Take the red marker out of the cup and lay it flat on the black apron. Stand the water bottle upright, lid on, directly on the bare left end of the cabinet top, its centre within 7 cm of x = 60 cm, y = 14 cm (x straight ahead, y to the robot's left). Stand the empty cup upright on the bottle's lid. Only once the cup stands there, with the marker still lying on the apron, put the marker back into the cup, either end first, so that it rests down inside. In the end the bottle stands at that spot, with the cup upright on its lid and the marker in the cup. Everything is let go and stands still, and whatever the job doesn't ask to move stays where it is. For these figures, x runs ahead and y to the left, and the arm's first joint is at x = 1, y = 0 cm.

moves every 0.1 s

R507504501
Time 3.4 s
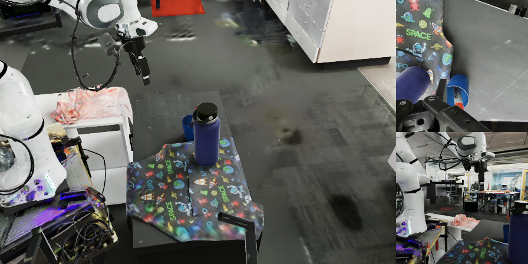C542 R450674512513599492459513590088e351570448

R514509503500499499500
R527516505500497496500
R538521506500496494500
R535519503499497495500
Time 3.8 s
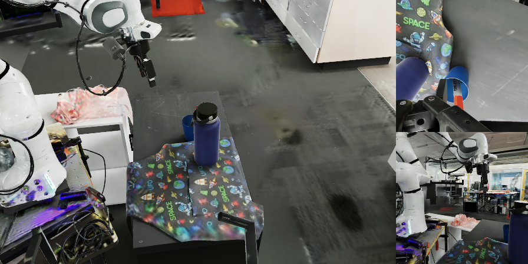C542 R456678514517598493457513589088e356569451

R538520504499496495500
R541520505499495494500
R547521507499495492500
R538517506499496494500
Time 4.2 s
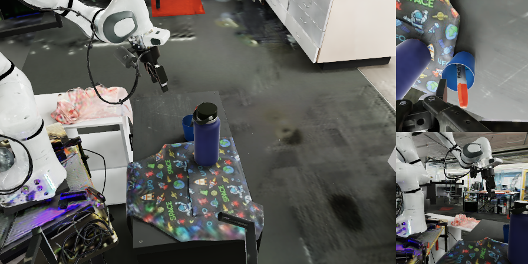C542 R466684515523597494453516587088e364568456

R538518507499497494500
R540519508499497494500
R543521509499496493500
R537518508500497494500
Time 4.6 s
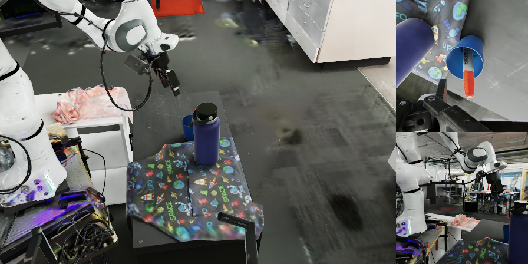C542 R476690516530595495450520584088e374569460

R533519508500498495500
R530516507500498495500
R527514507500499496500
R524512506500499496500
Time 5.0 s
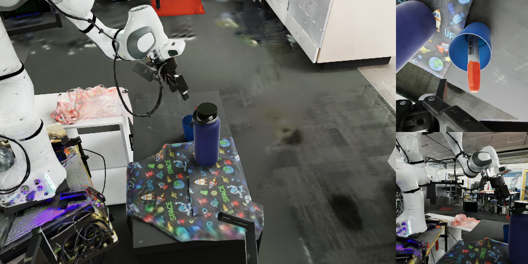C542 R483695518534594496449522583088e382570463

R521510505500499497500
R519508504
R517506503
R516506502500500498500
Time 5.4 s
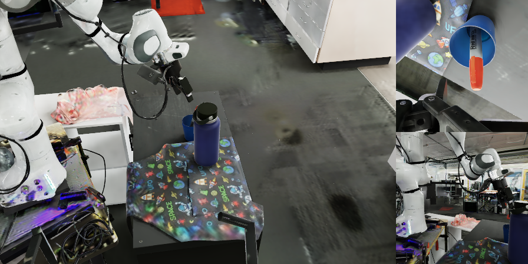C542 R487698519535594496448523582088e387571465

R515506502
R514506501
R513505501500501498500
R511503500
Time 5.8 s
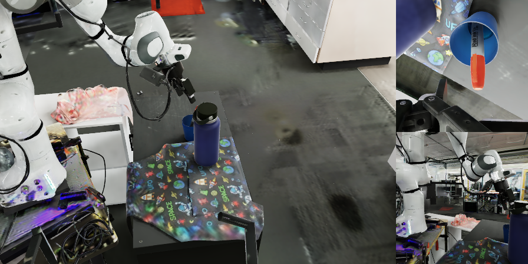C542 R488700519535593496448524582088e390572465

R509501500
R508499500
R508499499
R507499499
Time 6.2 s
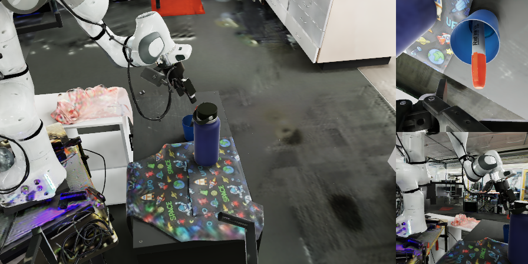C542 R489700519536593496448524582088e391572466

R506499499
R504500500
R502500500
hold
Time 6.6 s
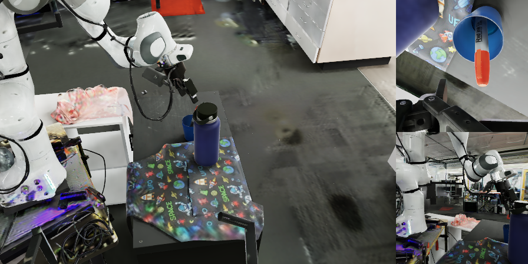C542 R491700519537593496449524582088e391573466

hold
hold
hold
R502507500500500500464
R505513500500501500464
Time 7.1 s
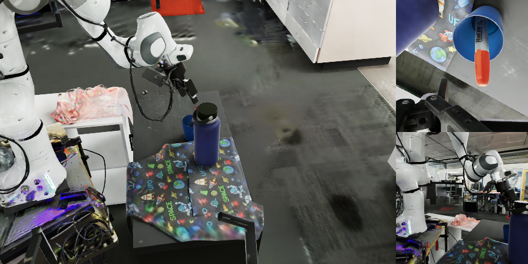C542 R491700519537593496449524582080e392573466

R509521499500501500467
R510524500500501500476
R511523501500501500485
R509519502500501501495
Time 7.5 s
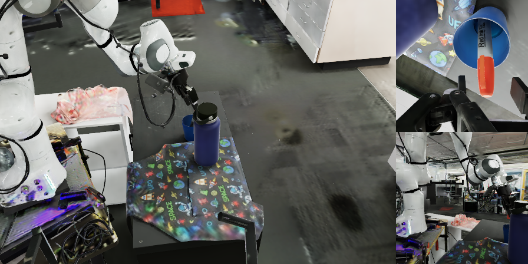C542 R493707518537593495450525583051e397575467

R508515503
R507512503
R506510503
R505509502
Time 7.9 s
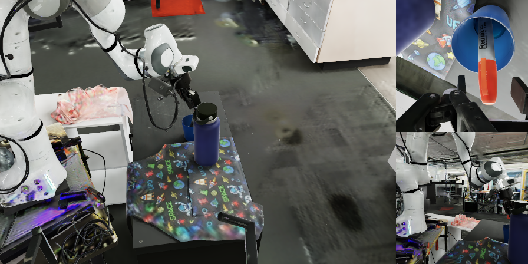C542 R495710518536593495450524583052e401577468

R504508502
R503507502
R503506503500501500500
R502504503
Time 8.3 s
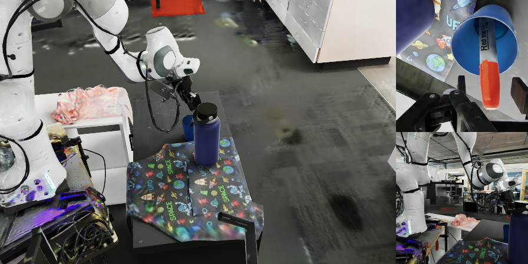C542 R496713518536593495450524583052e403578469

R501502503
R500501503
R500500503
R500500502
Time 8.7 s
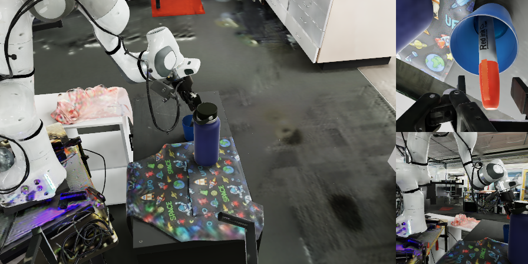C542 R497713519536593495451524584052e404578469

hold
hold
hold
hold
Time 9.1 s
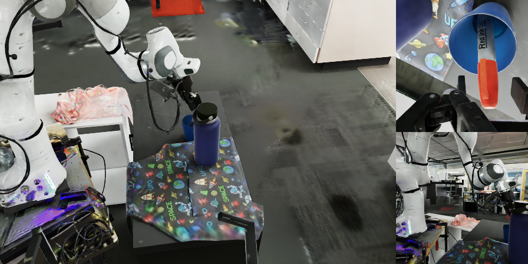C542 R497713519536593495451524584052e404578470

R499500500500500500460
R499500500500500500460
R499500500500500500460
R500500500500500500460
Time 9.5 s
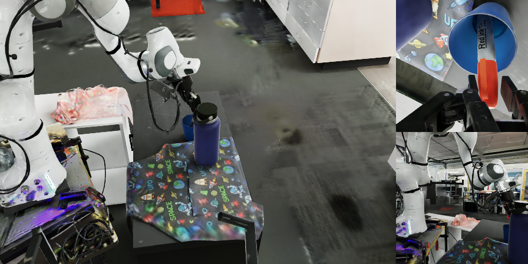C542 R496713519536593495451524584026e404578470

R500500499500500500469
R500500499500500500478
R500500499500500500480
R500500499500500500480
R500500499500500500480
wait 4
R500492501
R501484502
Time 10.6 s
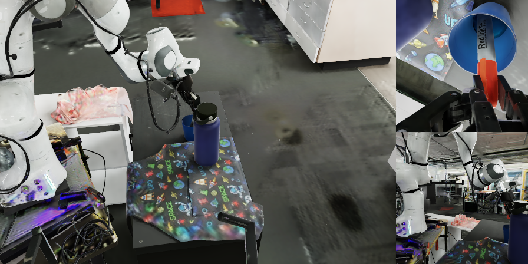C542 R497713519537593495451524584020e403578470

R502468504
R502454505
R501438506
R500427506
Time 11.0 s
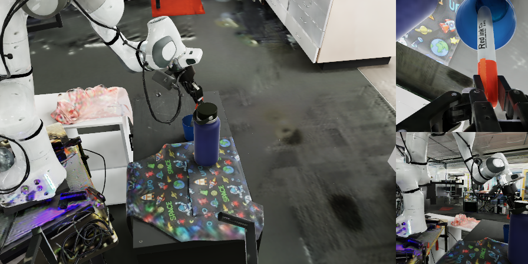C542 R499702521538593495452524585020e398576468

R485428498493494502490
R470434490488489504490
R457455481484485506490
R449472475483484507490
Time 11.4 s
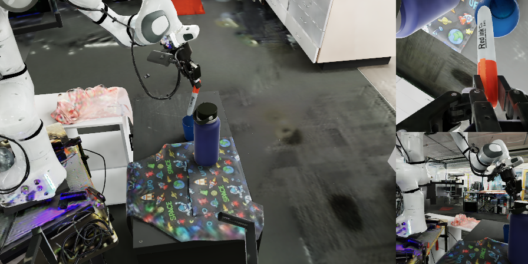C542 R495683520537592488445532577020e386571465

R455488478487487506490
R455498475487487507490
R455503470486485508490
R464503475488488507490
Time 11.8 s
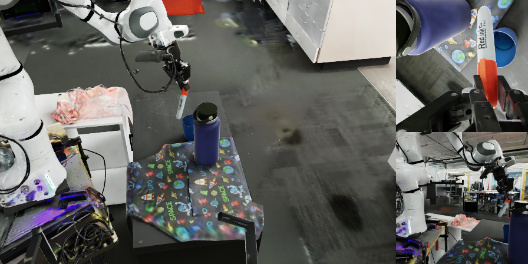C542 R485683513534592480434539565020e378569462

R465504471487487507490
R465506467485485507490
R471504473488487506490
R472507469487486506490
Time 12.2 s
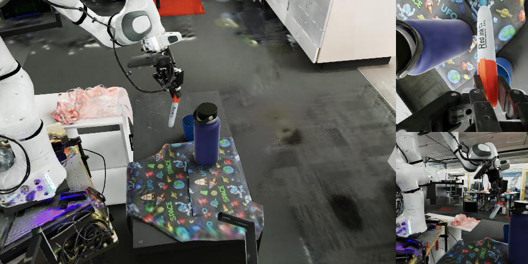C542 R478686505532591473425541552020e374568461

R473509464485485507490
R477507469488487506490
R479510466487487508490
R480512461486485509490
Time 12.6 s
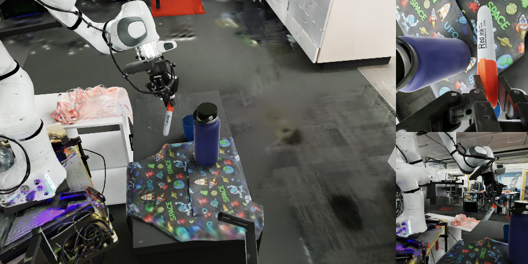C542 R473690497530589466417542537020e372568460

R484509467488488507490
R485512465488487508490
R486514462486486509490
R488511468488488508490
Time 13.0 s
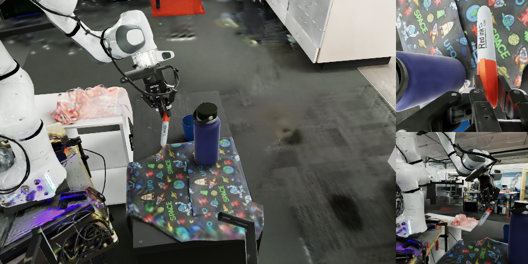C542 R470695488529586458411540522020e372568459

R488516466488488509490
R489520464486487511490
R491517470489489510490
R491521469488489511490
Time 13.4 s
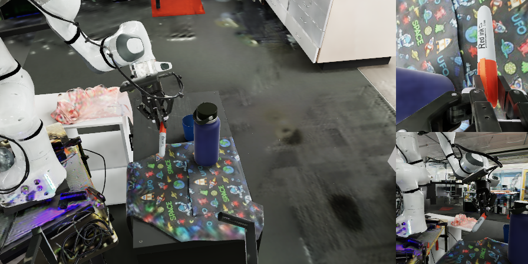C542 R468700479527583451407535508020e374568460

R492524467487487512490
R493520472489489510490
R492524471488489512490
R491526469487488514490
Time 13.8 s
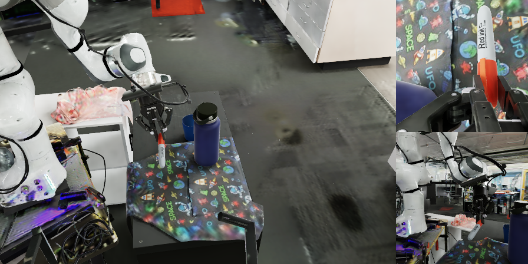C542 R466707471525579445404527494020e380569461

R493521475489490512490
R492526474489490513490
R492527474488490513490
R493524476489491512490
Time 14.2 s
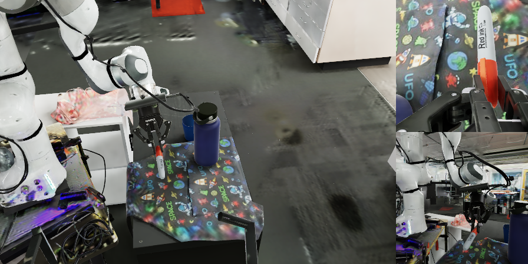C542 R464715464523575438403515482020e387571463

R493525479491492511490
R495522482493494509490
R496519485494495508490
R498516487495496506490
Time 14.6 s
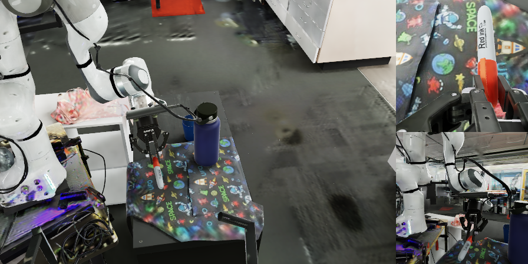C542 R461722459522573435403507475020e394573465

R499512490496497505490
R500510491497498504490
R500508492497499503490
R499508493497499503490
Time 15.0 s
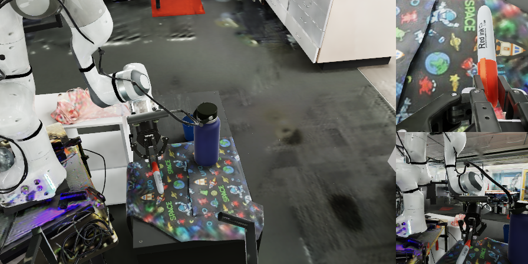C542 R461725457521572433404503473020e398575466

R499508493498499502490
R499508493
R499506494499500502490
R500504496
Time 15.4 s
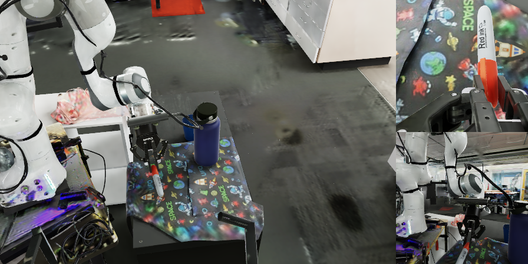C542 R460727455521571433404501472020e400576466

R501502498
hold
hold
hold
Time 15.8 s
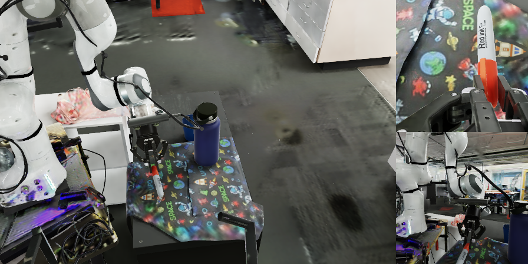C542 R460728455520571432404501472020e401576466

hold
hold
hold
hold
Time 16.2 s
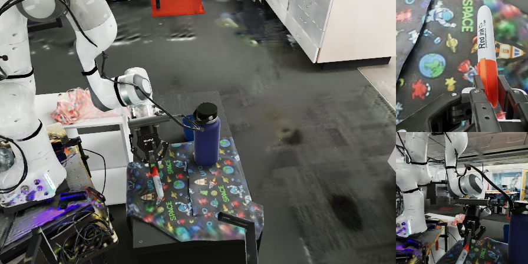C542 R461728454520571432404501472020e401576466

hold
hold
hold
hold
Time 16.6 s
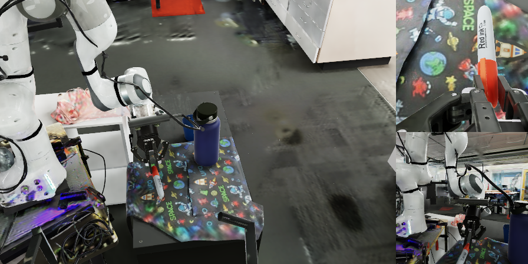C542 R461728455520571433404500472020e402577466

hold
R499505499
R499510499
R499512499
R500514500
R501514500
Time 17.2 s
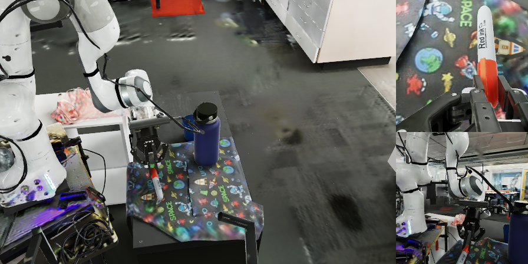C542 R460730455519571432404498471020e404578466

R502513500
R502513500
R502511500501501497490
R502510500501501497490
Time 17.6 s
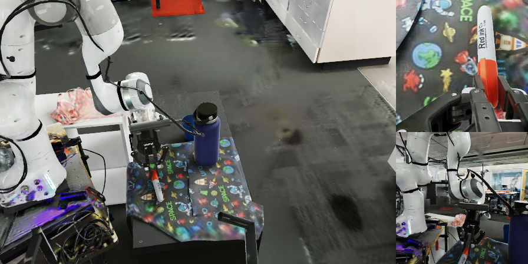C542 R460733455519571432404497471020e407579467

R502509500501501497490
R502507500501501497490
R502505500501501497490
R502504499501501497490
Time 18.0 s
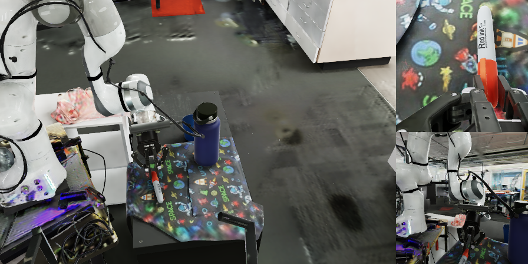C542 R460734455518571432404497472020e408580468

R502503499501501497490
R502503499501501497490
R502502499
R501502500
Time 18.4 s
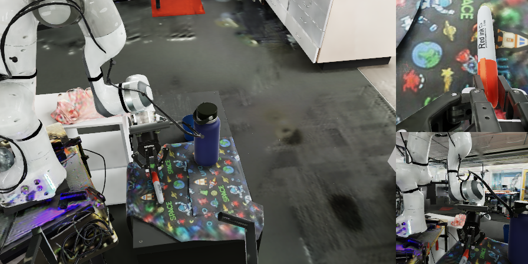C542 R460735454519570432404500472020e408581468

hold
hold
hold
hold
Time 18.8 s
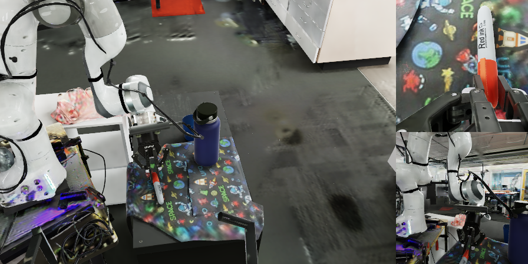C542 R460735454519571432404500473020e409581468

hold
hold
hold
hold
hold
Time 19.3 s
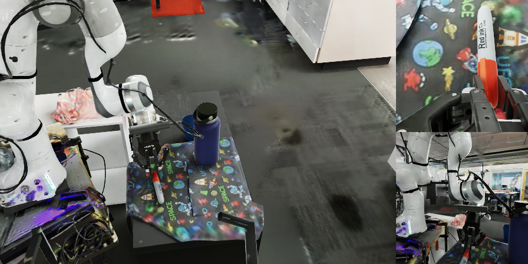C542 R460735455520571432404500472020e409581468

hold
R500500499500500500540
R500499499500500500540
R500499500500500500540
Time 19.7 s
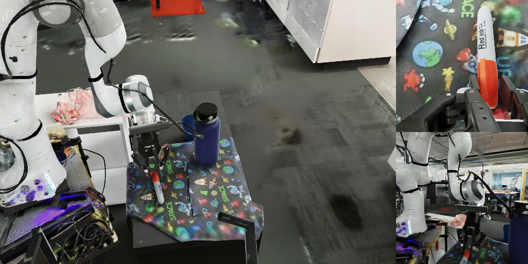C542 R460735455520571432404500472033e409581468

R500499500500500500540
R499491502500500500540
R498483505500500500540
R498467508501500501533
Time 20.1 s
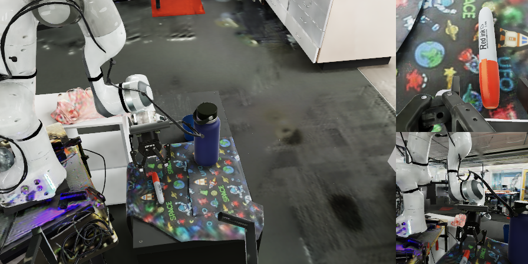C542 R461734455520571433404501472068e407580467

R496453511503500502524
R496434511508499504516
R496421509512499505507
R499414507517498505500
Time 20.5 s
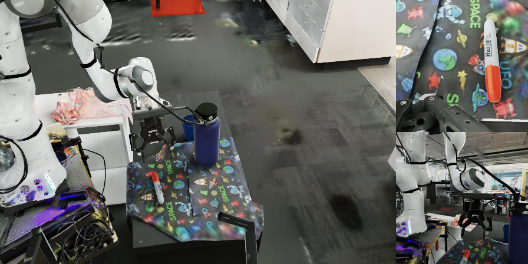C542 R464719460517577438404500474088e393573463

R502412505520498506500
R508416505522498506500
R512420506523498506500
R520428510522498507500
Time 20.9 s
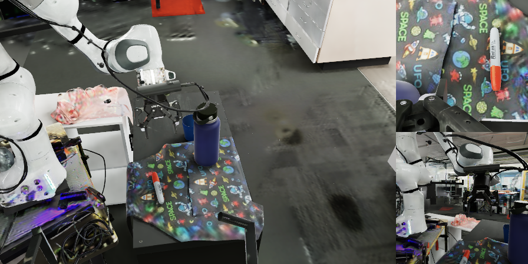C542 R469694463514589456403502474088e370568455

R527432515522498508500
R537442522521497509500
R545450527521497509500
R546466528519497509500
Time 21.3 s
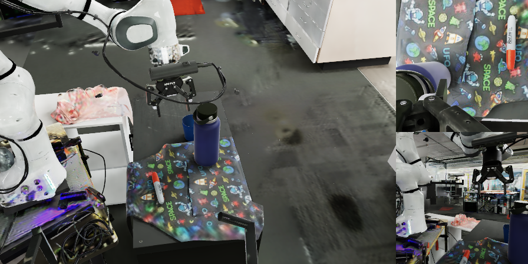C542 R481675468511597477404504474088e367568452

R545479528517498509500
R543490527514498509500
R533497522511497508500
R529500520509497508500
